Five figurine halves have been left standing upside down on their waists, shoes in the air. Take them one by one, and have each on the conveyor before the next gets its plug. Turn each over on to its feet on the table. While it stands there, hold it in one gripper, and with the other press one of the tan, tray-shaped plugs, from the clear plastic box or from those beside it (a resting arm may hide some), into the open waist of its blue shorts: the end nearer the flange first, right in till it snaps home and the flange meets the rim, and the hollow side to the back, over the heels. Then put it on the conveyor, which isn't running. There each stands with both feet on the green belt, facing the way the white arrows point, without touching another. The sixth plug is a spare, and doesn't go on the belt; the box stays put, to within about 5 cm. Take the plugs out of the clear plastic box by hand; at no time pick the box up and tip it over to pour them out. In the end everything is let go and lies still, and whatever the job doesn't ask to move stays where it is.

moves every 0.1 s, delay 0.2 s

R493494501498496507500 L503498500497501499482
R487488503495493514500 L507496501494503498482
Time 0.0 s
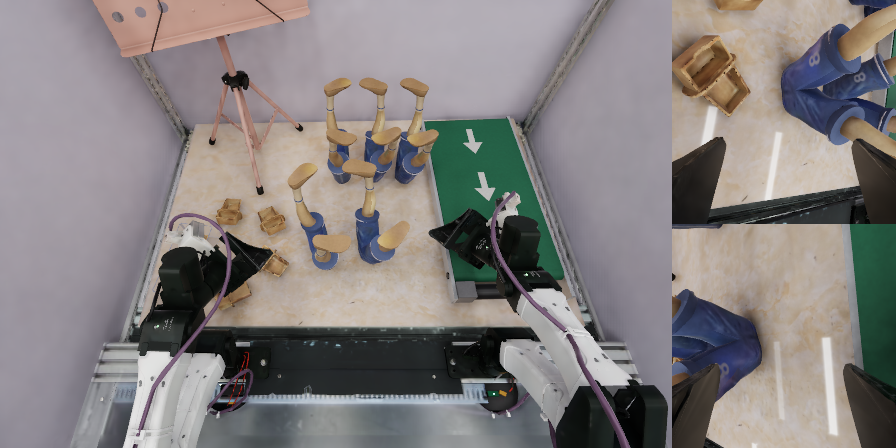C560 R558685346461549578572569493093 L447673328529551581571432519092

R483477511490489526500 L515489506488506498486
R483464522486487536500 L523477511485509497500
R489448531485486543500 L530466518485511498500
R492440532486485547500 L533465523484510499500
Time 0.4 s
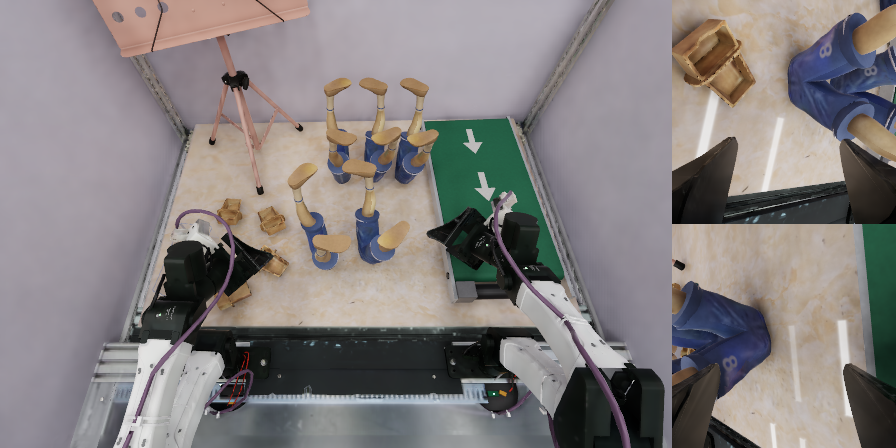C560 R556685347452551572564576489093 L449675328531560573571434525074

R502429528492486544500 L536468524484510501500
R510420525497487541500 L537469526484509504500
R520413519507493528500 L539466528491508508500
R526409515513499517500 L540461529498508512500
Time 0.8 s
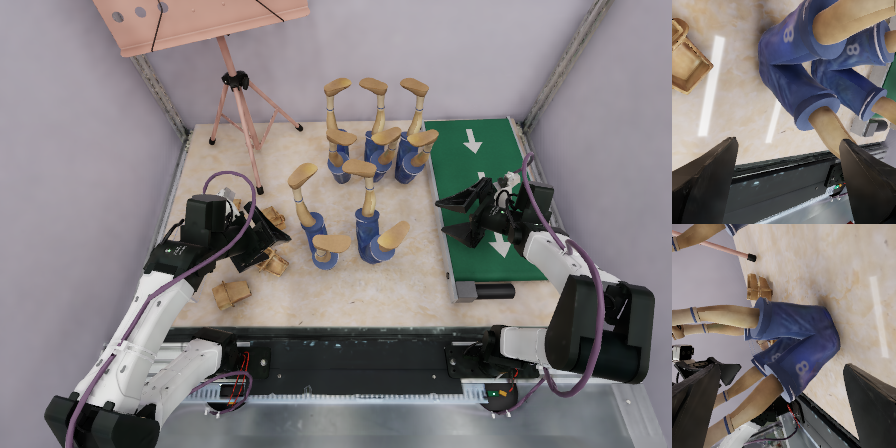C560 R557674359430538560530592476093 L460668336540574554574439528074

R529407504522510502500 L547454526512514515500
R531404497528520491500 L552450524522520518500
R527403483533526484500 L556450517533526518500
R526406478535530481500 L558450512540531519500
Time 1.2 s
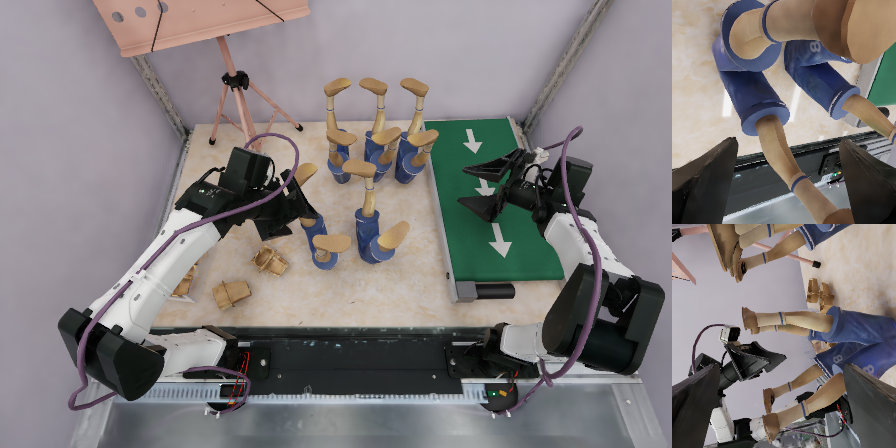C560 R566653365429521567514598484093 L477657345539579546584448518074

R519426479528525485500 L558449504543529514500
R514446483521519489500 L561443501545527508500
R510470493511512495500 L562444492544523503500
R508482500506507497500 L563447485542520500500
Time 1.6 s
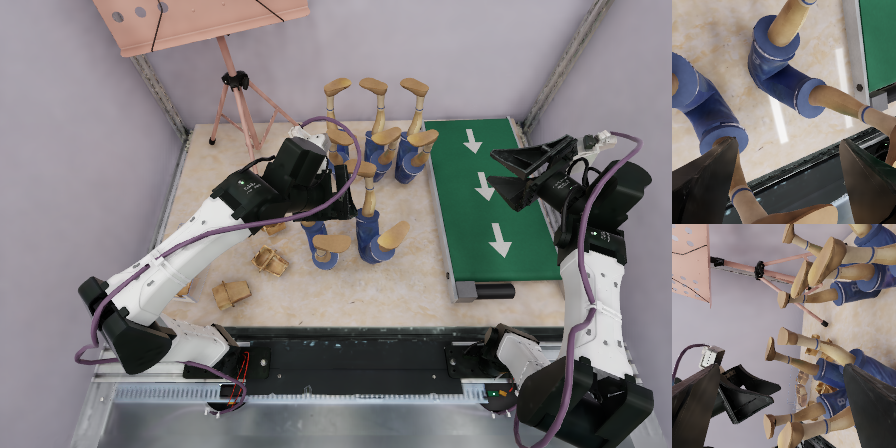C560 R571628357449506586531594511093 L497647344545570555589463474074

R507488503503505499500 L559468479537519504500
R506489502503503499500 L554488478533518510500
R505488501503503499500 L539503486525512512500
R504489501503502499500 L527511492518508512500
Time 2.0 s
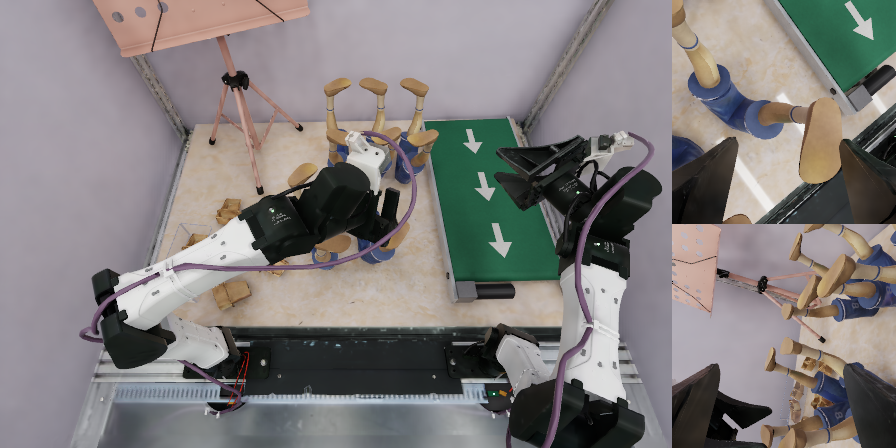C560 R572624355454503589534593514093 L517638334559552561578481441074

R502488500503502499500 L512504502512503507500
R501490500503501499500 L503495507509500502500
R501494500 L500489508507499499500
R500498500 L500489507506499498500
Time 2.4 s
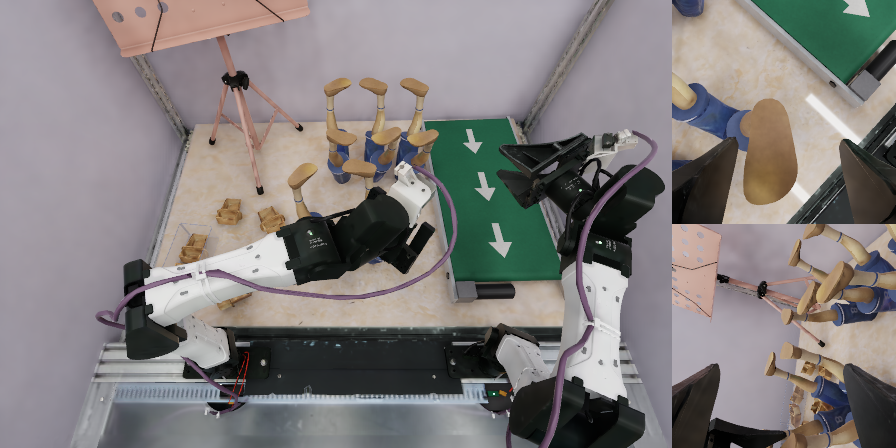C560 R574623356456503590534593514093 L527643328561552561571499430074

L499489506505499497500
L500490505504499497500
L499490504503499497500
L499490503503499498500
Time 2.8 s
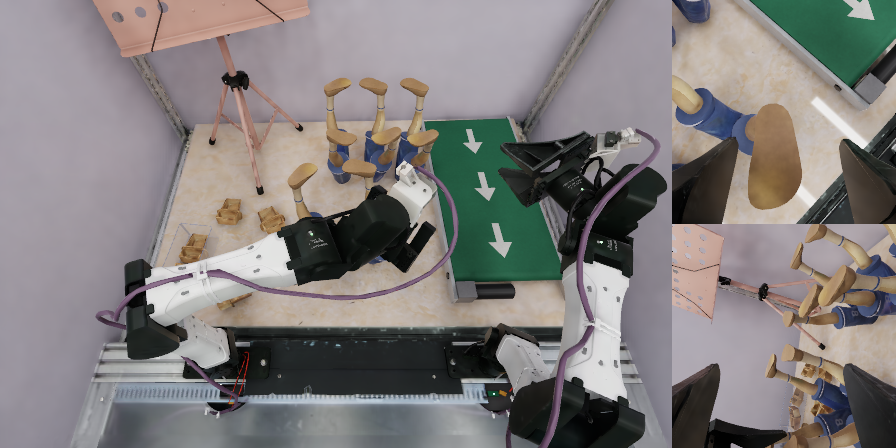C560 R574622356457502590535593515093 L527643329560550562571501430074

L498491502
L498493501
L498494500
L499495499
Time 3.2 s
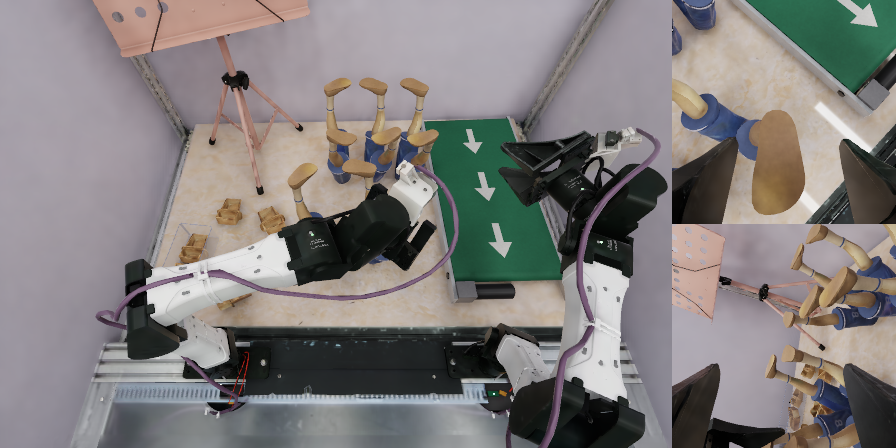C560 R574622356457501590535592515093 L527642330560548564572503430074

L499496499
L500498499
hold
hold
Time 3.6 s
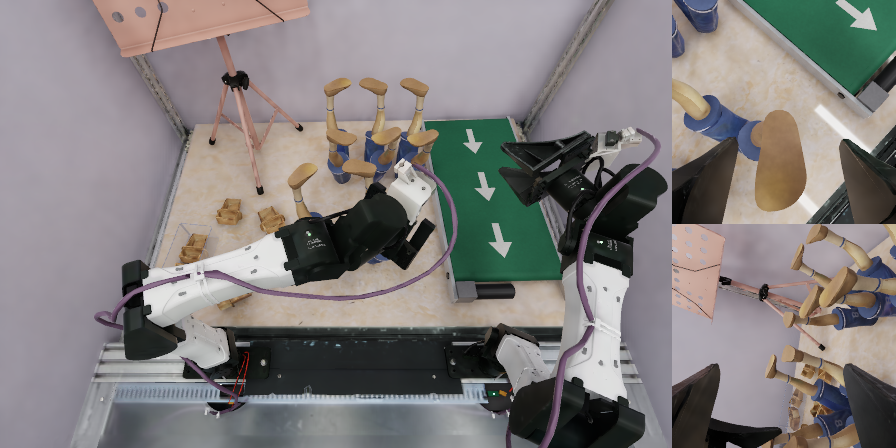C560 R574622356457501590535592515093 L527641330560547564572502431074

hold
L502503500498501500500
L503507500497501500500
L504514502496501501500
L506522504495501502500
L508529506494501504500
L510536507493501505500
L512542507492502507500
L511543506492502507500
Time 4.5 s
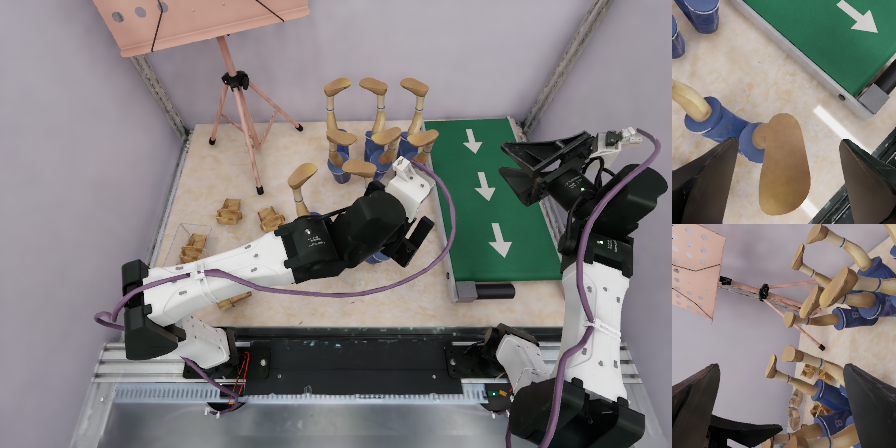C560 R574622356457501590535592516093 L527642332560547564572502431074

L509537504492501506500
L507531503493501504500
L506525501494501503500
L505521500495501502500
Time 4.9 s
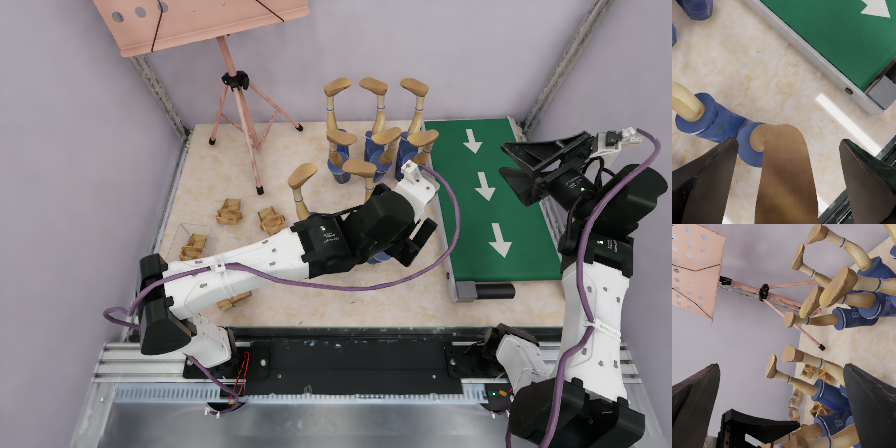C560 R574622356457501590535592516093 L529649334558553562572503431074

L504519499496501502500
L504519499496501502500
L504519499496501503500
L504519499496501503500
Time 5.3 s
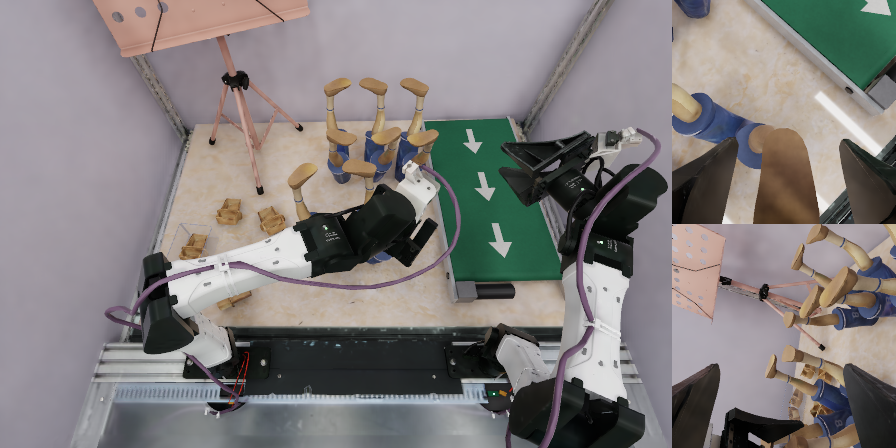C560 R574622356457501590535592516093 L529650334558553562572502430074

L503517499496500502500
L502513500497500502500
L500505500
hold
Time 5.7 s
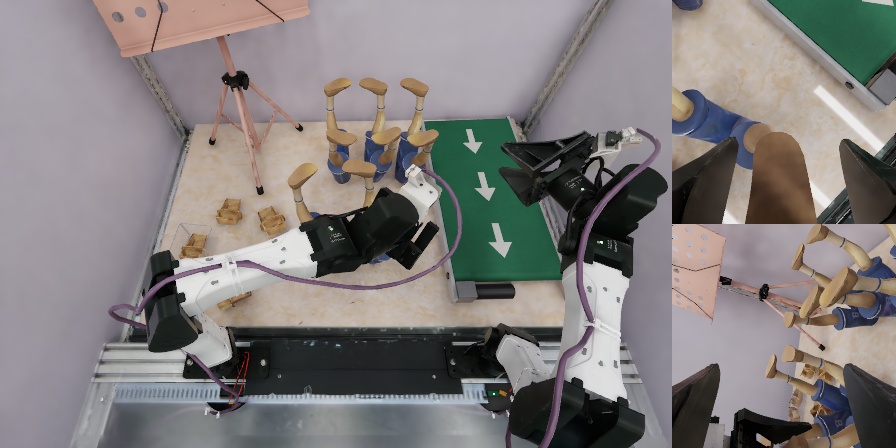C560 R574622356457501590535592516093 L530654334557556560571502430074

L500497500
L500497500
L500497500
L500497500
L500497500
L500497500
L500497500
L500497500
L500497500
L500497500
L500497500
L500497500
L500498500
hold
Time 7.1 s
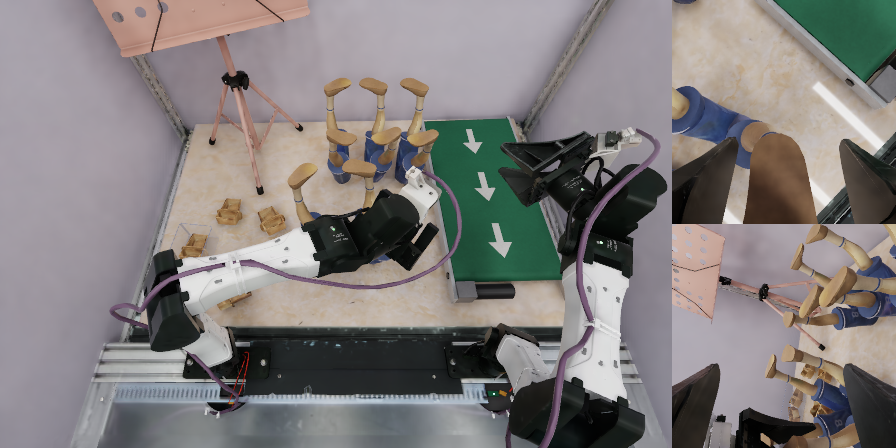C560 R574622356457501590535592515093 L530655334557557559571501430074

hold
hold
L500501500501499500460
L501502501501498500460
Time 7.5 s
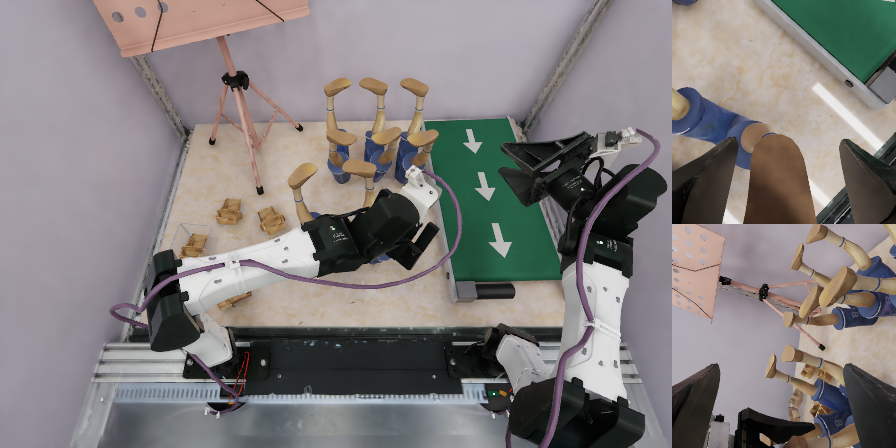C560 R574622356457501590535592515093 L530655334557557559571501430074

L500502501501498500460
L500502502501498500464
L500502502501498500465
L500502502501498500465
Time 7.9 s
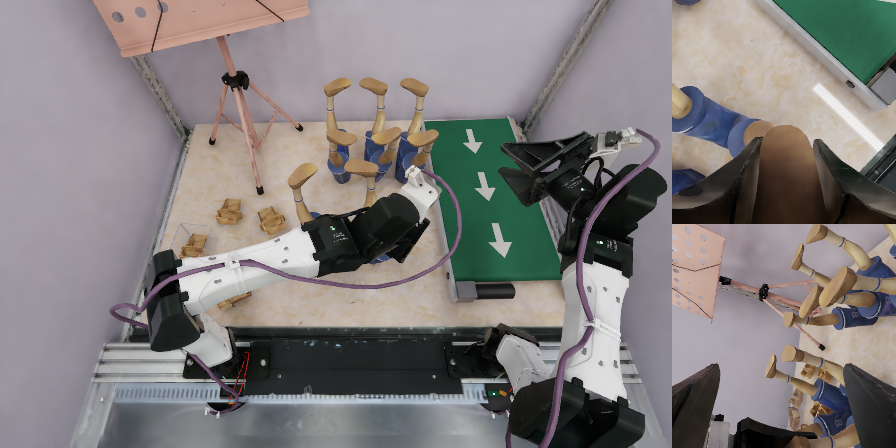C560 R574622356457501590535592515093 L530655334557557560572501430036

L500502502
L500502502
L498493502502499500490
L495484503504498501490
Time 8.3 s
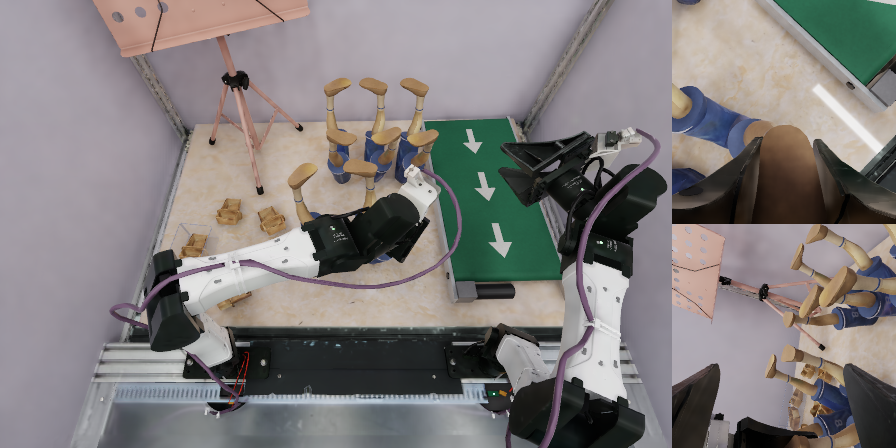C560 R574622356457501590535592515093 L530655334556557560573501431036

L495478501502498499490
L495471499500497497490
L499461496497495490490
L502453493494493485490
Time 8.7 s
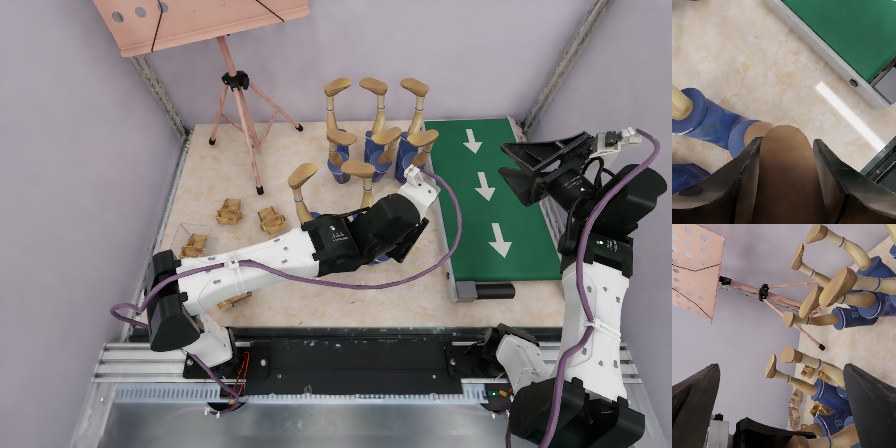C560 R574622356457501590535592515093 L529654334554558561574502432036

L502452490492491480490
L502452488490490477490
L500456489489489476490
L498455490489488474490
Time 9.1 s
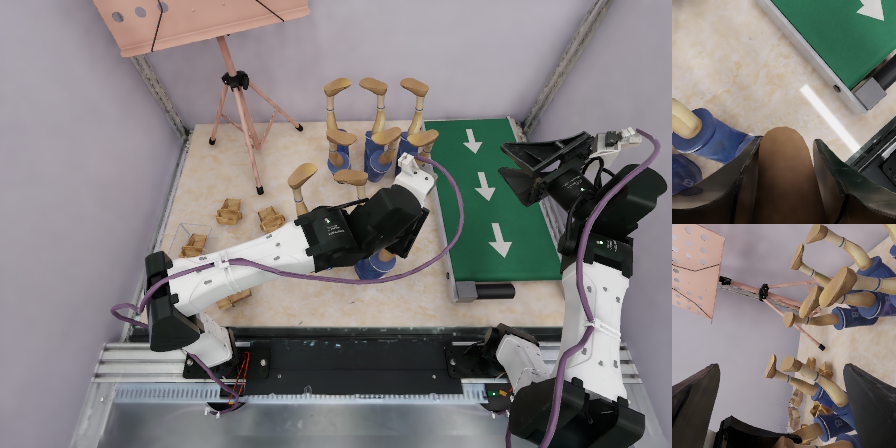C560 R574622356457501590535592515093 L529648333555558561577493437035

L499449496490485471490
L501446500491483469490
L503445509491478465490
L505444516492474462490
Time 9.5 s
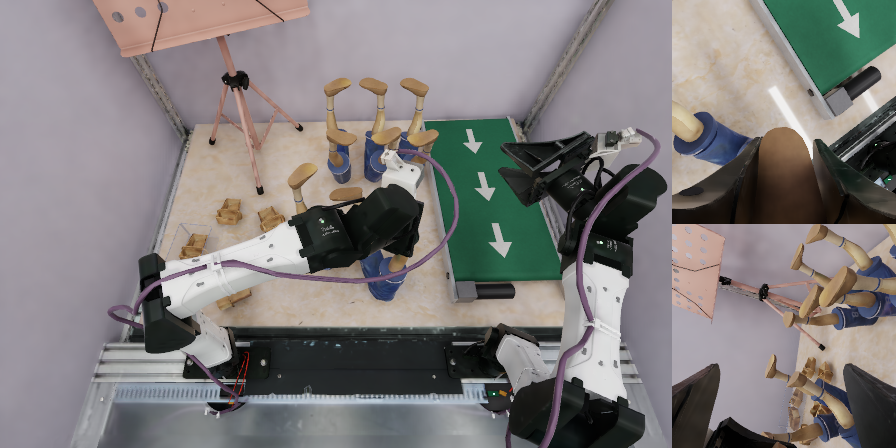C560 R574622356457501590535592515093 L529645330555557561583472451035

L506438525494470456490
L506432530496467452490
L505431535498465448490
L504432537499464446490
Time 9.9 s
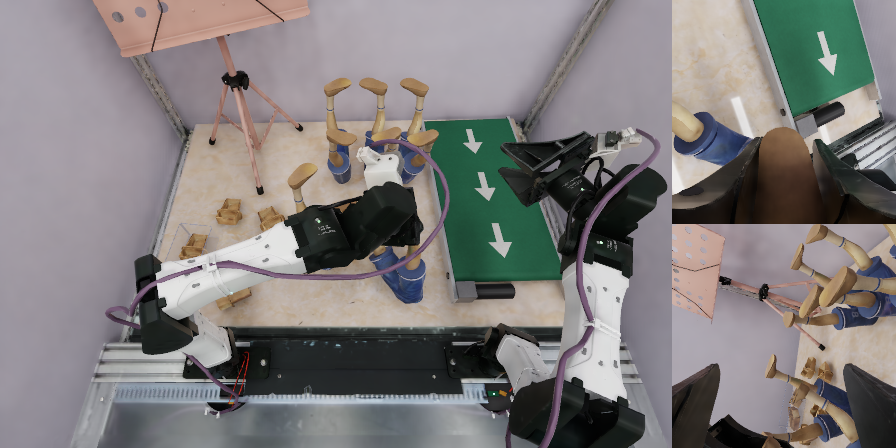C560 R574622356457501590535592515093 L530640333552551569583451474035

L505440539501464445490
L506449541502465445490
L509468542503466449490
L510483542503467452490
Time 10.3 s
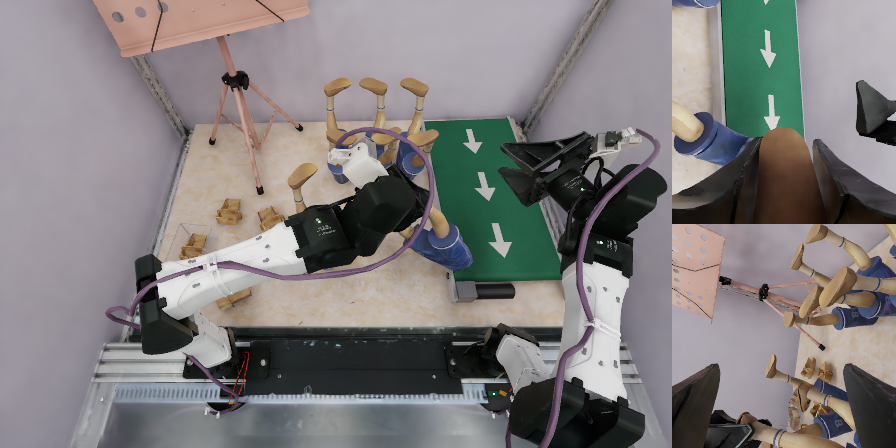C560 R574622356457501590535592515093 L532629342542534584563423500035

L508493536504471458490
L504494530504475463490
L501490521505482469490
L499485516505487474490
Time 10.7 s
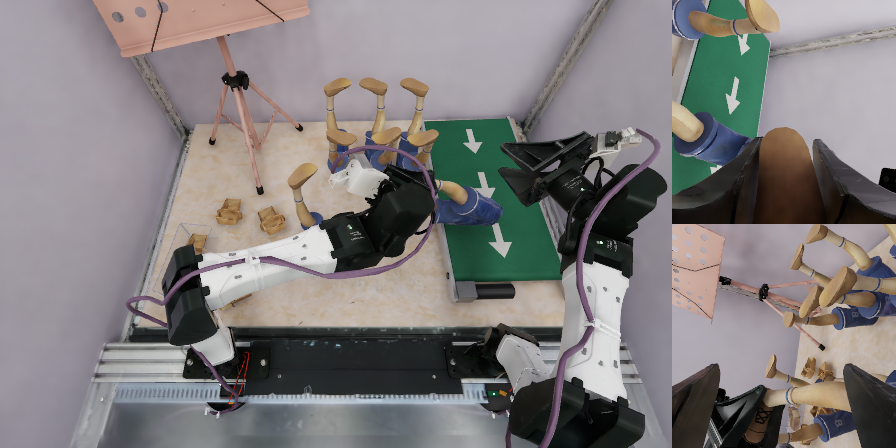C560 R574622356457501590535592515093 L536634353524524594538408513035

R497510497492493506500 L498478510505492478490
R494520493484486512500 L497476506504495481490
R501532495473480523500 L498476504504496484490
R510539498465477532500 L498478503503497485490
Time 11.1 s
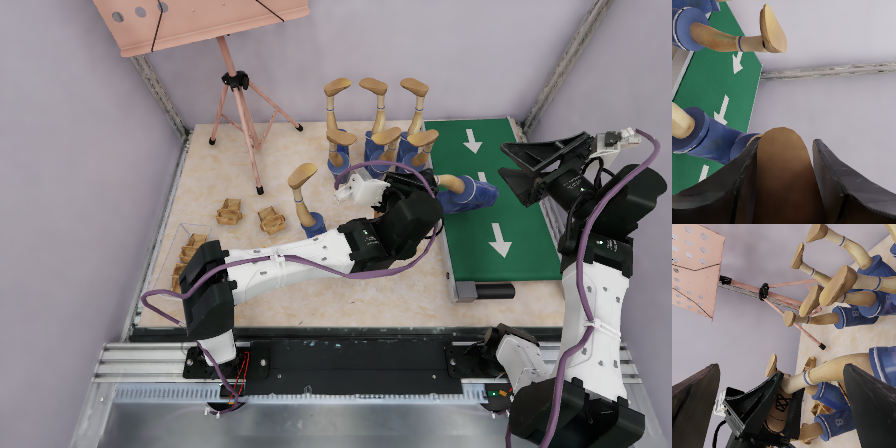C560 R573623355455502589534593514093 L537637357515520597527405515035

R517542503460479541500 L499479503503498486490
R518537504460482546500 L499480503503499487490
R513539504460494541500 L500482502503499488490
R510538504462504533500 L500485502502500491490
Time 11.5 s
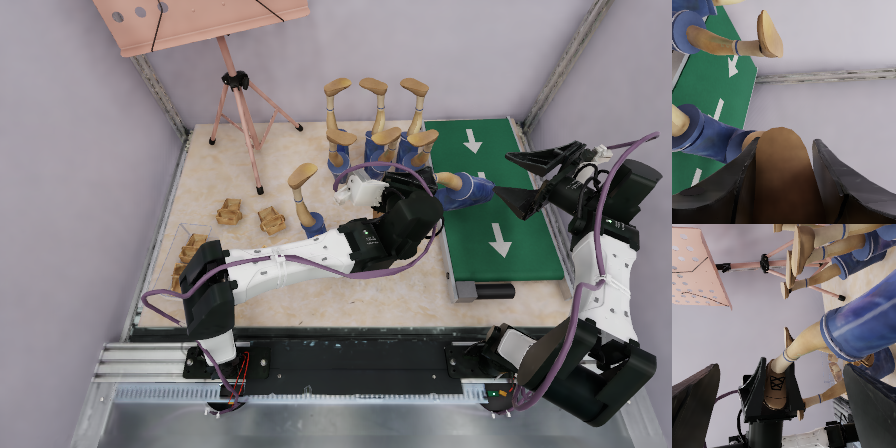C560 R579639358440516578503598482093 L536637357513519597523404515035

R505531498469514516500 L499489502502500493490
R502529491474521503500 L499492502501500495490
R498521486482519496500 L500494501501500496490
R495510485490514494500 L500495502501500496490
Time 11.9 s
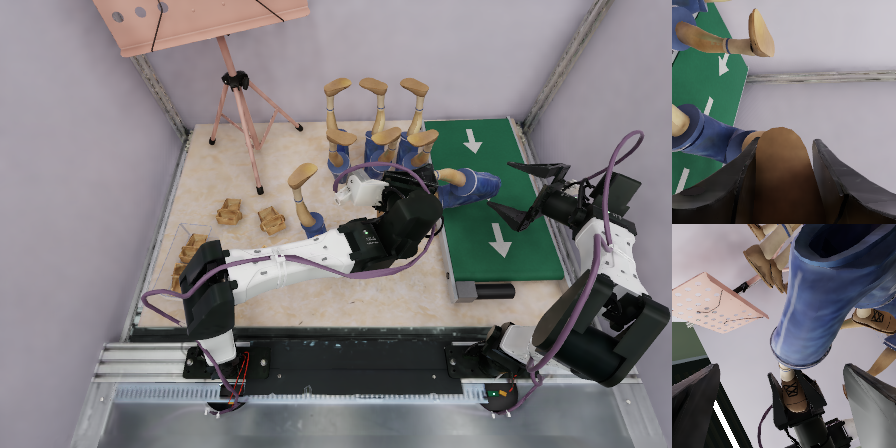C560 R582651360437525574475583450093 L537635357514517597519403515035

R498503492495508496500 L500495502501500496490
R498505497496504499500 L500495502501500496490
R498506499496502501500 L500495502501500496490
R497505498496500502500 L500495501501500496490
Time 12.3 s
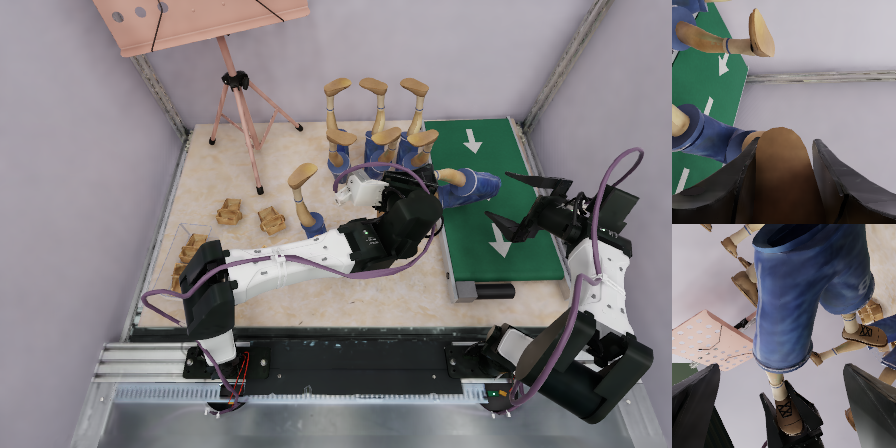C560 R582654356451535580473580447093 L537635357514517597519403515035

R496503498498499502500 L500495501501500496490
R496501498 L500495501501500497490
R497501499 L499495501
R497500499 L499496501
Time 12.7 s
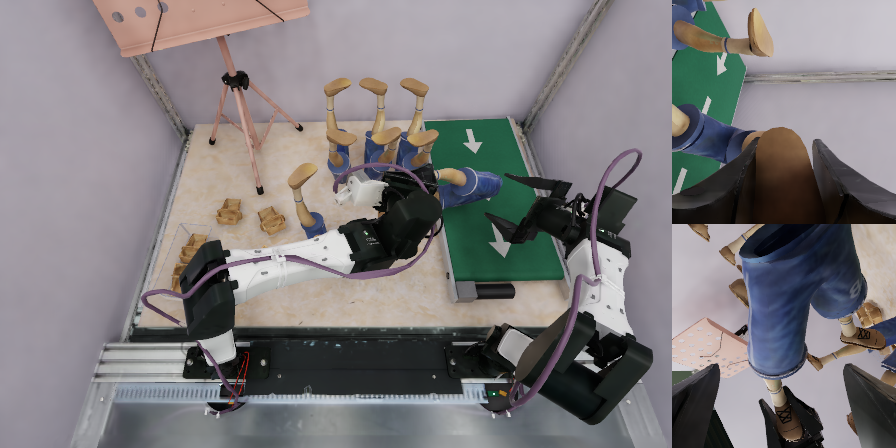C560 R582655356452537579471579446093 L537635357514517598518403514035

R498500499 L499498501
hold
hold
hold
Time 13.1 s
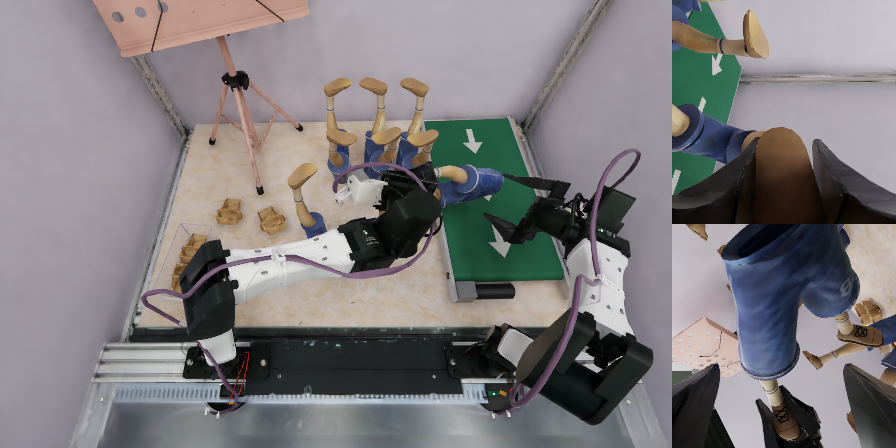C560 R581655356451538579471578445093 L537634358514516598516402514035

hold
hold
L500498499
hold
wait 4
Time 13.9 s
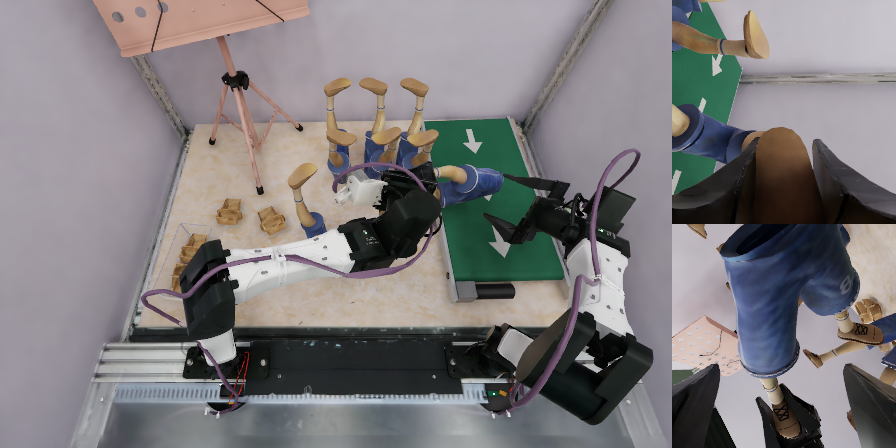C560 R581655355451537579471578445093 L537634358514516598516402514035

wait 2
R502503503495504497500
R504505505490508494500
R502496513492509491500
R501484521496510487500
R500481527502508487500
R499486529503507490500
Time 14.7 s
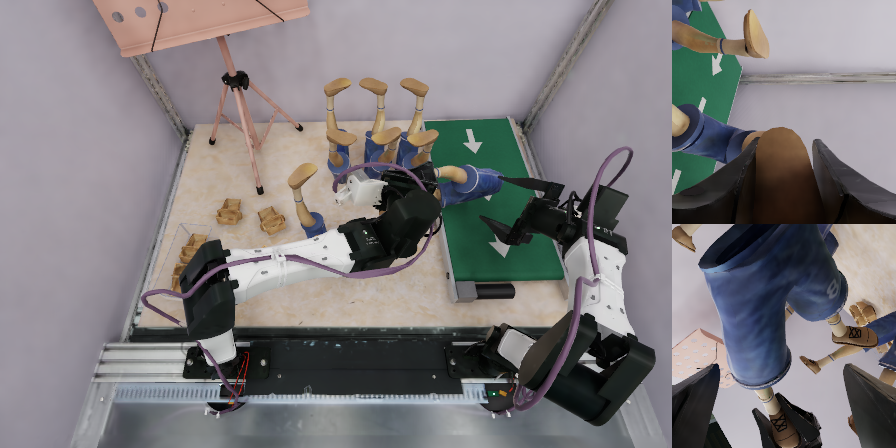C560 R580658356452543577471574440093 L537634358514516598516402514035

R501496529503507493500
R502499531504506495500
R501500530504505495500
R500502527504505496500 L500498499
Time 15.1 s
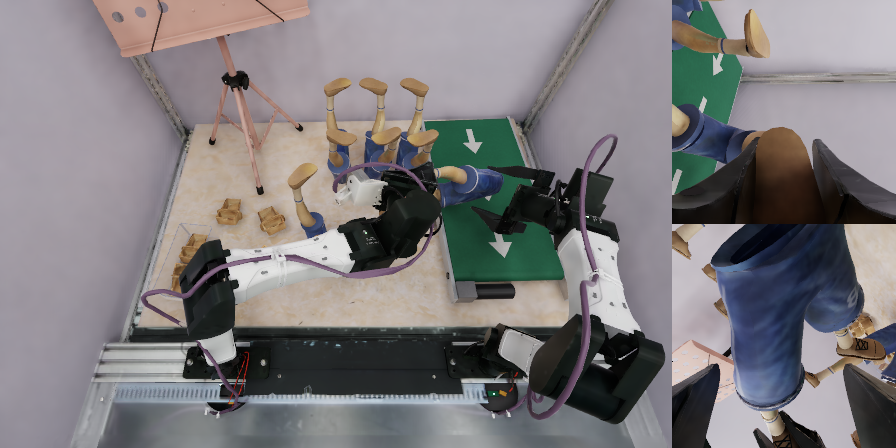C560 R575657362456548576475575438093 L537635358514516598516402514035

R500502521503504496500 L500498500
R501501517503504497500 L500498500
R504500512503504497500 L500498500
R506498510503504497500 L500498500
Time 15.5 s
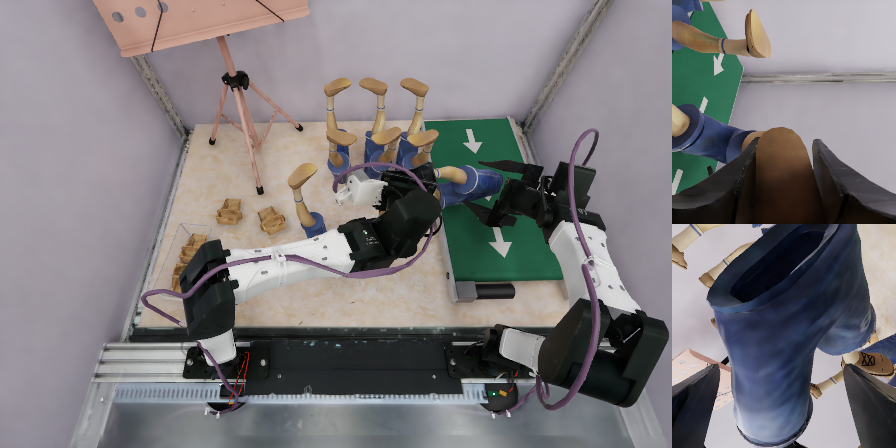C560 R573659367456549575476574438093 L537635358514516598517402514035

R506498508503504497500 L500498500
R506497507503503496500 L500498500
R506497507503503496500 L500498500
R506497506503503496500 L500498500
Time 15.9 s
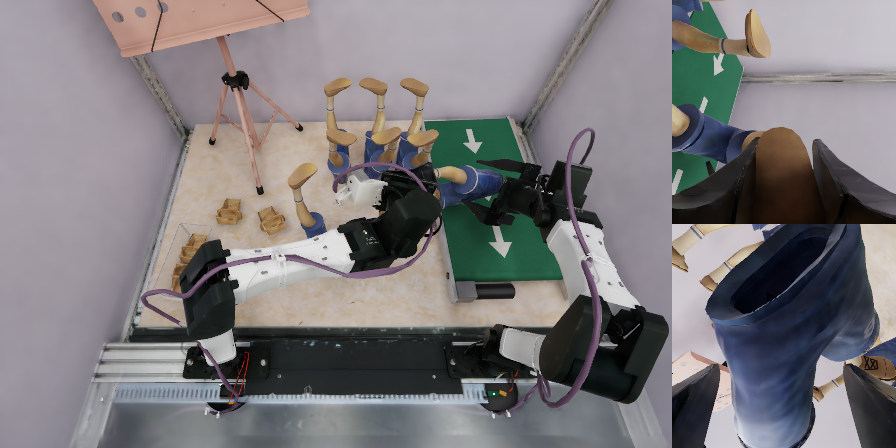C560 R572660368457549576475574438093 L537635358514516598517402514035

R505497506502503497500 L500498500
R504497504502502498500 L500498500
R502498503 L500498500
R501498502 L500498500
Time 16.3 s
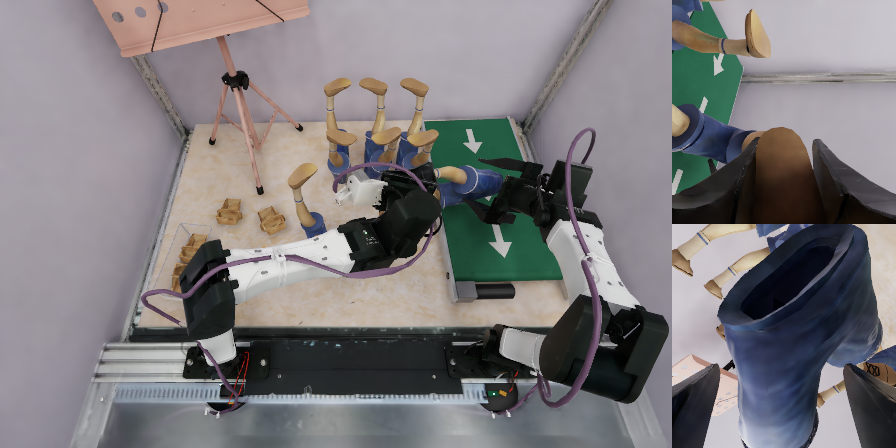C560 R574660369459549577475576439093 L537635358514516598517402514035

R500498501 L500498500
L500498500
L500498500
L500498500
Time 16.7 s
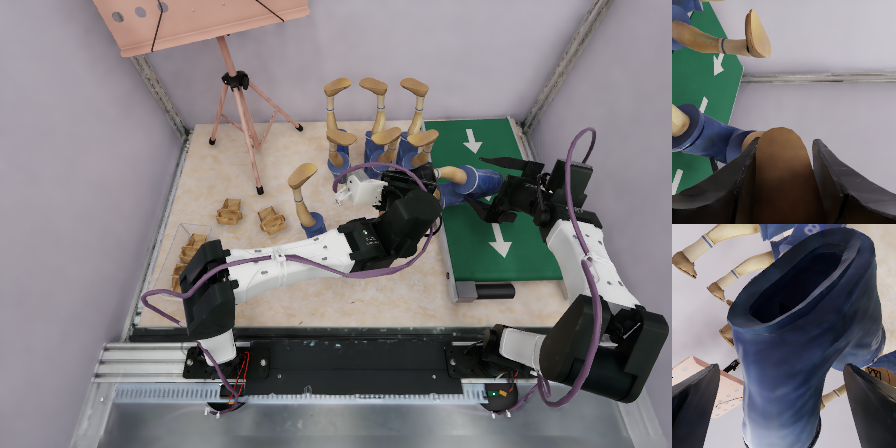C560 R574659370461548578476576440093 L537635358514516598517402514035

hold
hold
hold
L500498500
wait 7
R500499500500500500460
R500499500500499500460
R500499500500499500460
R500498500500500500460
R500499500500500500460 L500502499
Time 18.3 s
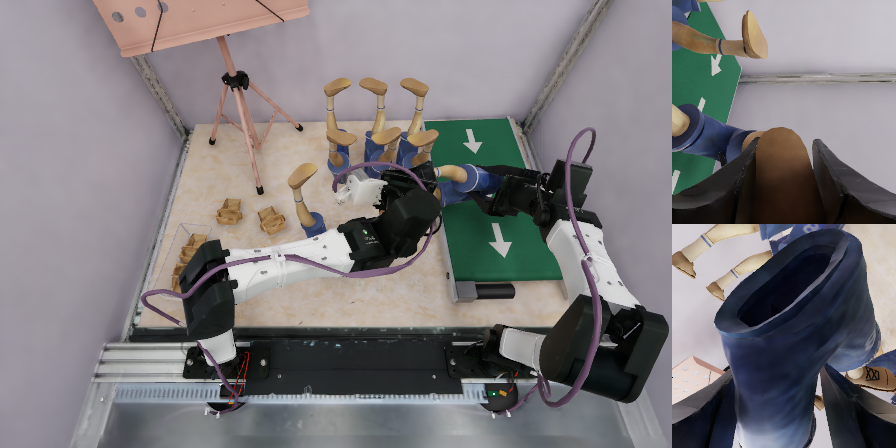C560 R574659370460549578475576440059 L537634358514516598516402514035

R501499500500500500460 L500502499
hold
L500502500
L500503500
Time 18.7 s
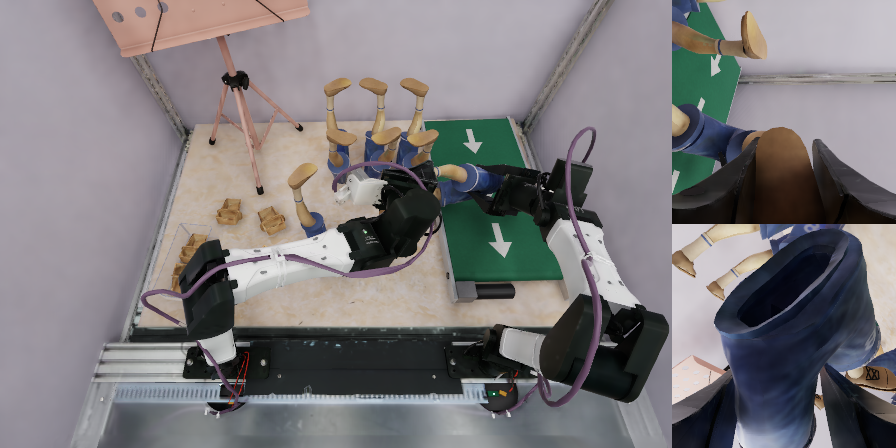C560 R574659370460549578476576440059 L536634358514516598516402513035

L500503500
L500503499
L500503500
L500503500
L500503500
L500503500
L500503500
L500502500
L500502499
L501502499
L500502500
L500502500
L500502500
L500502500
L500502500
L500502500
L500502500
L500502500
L500502500
L500502500
L500502500
L500502500
R498493500502499500490 L502509500499500502540
R496486500504498501490 L503516501498501505540
R497487500504499501490 L503515501498501505540
R498484501505499501490 L502521501498501509506
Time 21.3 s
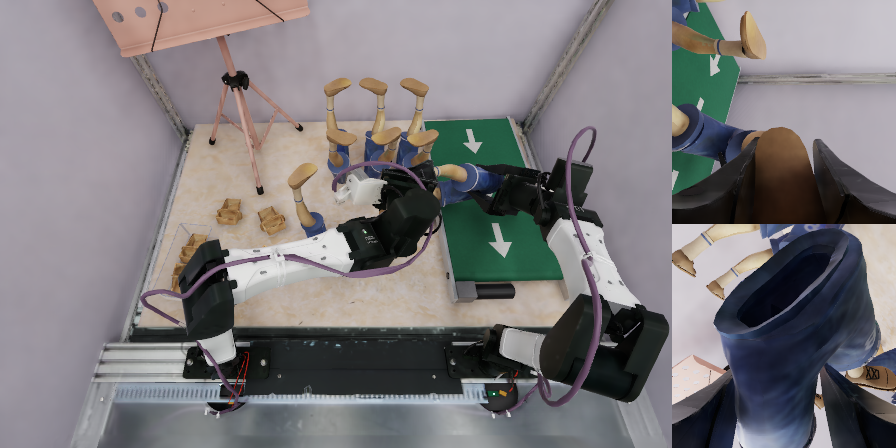C560 R574659370460549577476576439059 L536633358514515598514402513053

R498484502506499501490 L497524497497500511500
R498484502506499501490 L491525493497499512500
R498484502506499501490 L479526483496499515500
R498484502506499501490 L468527475496499518500
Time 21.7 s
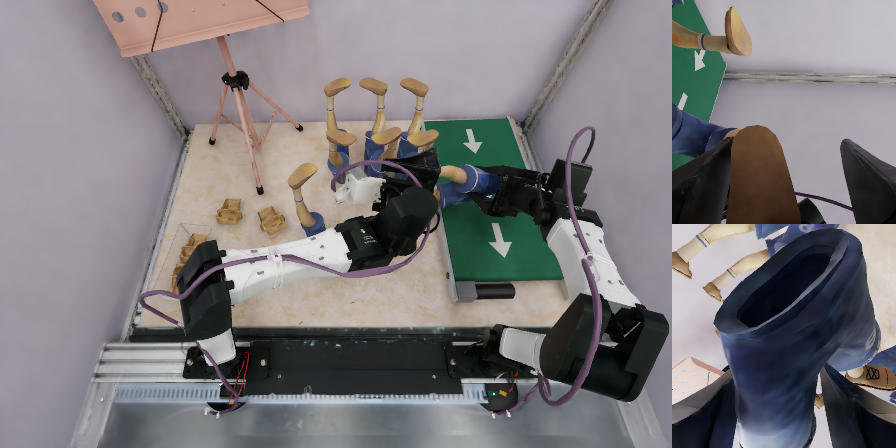C560 R574660369459550577476575438059 L536630358516514598509401512076

R498484502506499501490 L458531476494500530500
R498484502506499501490 L451535482493500541500
R499485502505499501490 L438537504492500557500
R499487501504499501490 L429542519490500570500
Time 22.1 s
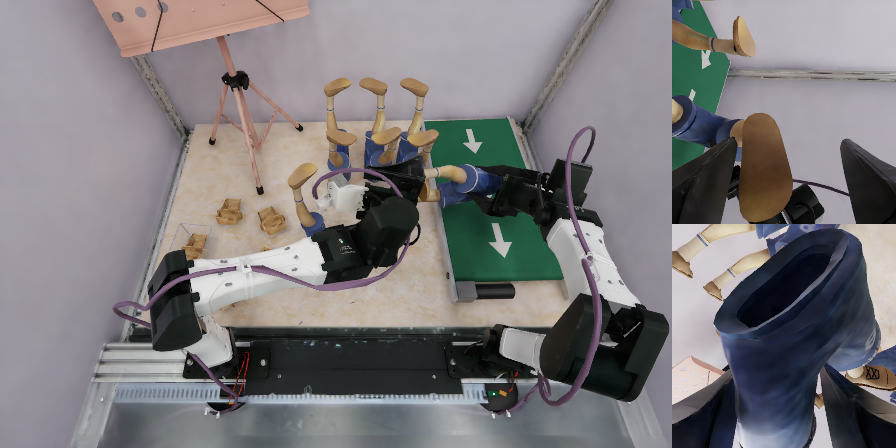C560 R573659370459549577476575439059 L527627351517515597511401513076

R499492500 L417544533487501579500
R499497500 L413538535483502581500
R492499499502494501490 L413533530478504574500
R485498498505489501490 L413532525474505566500
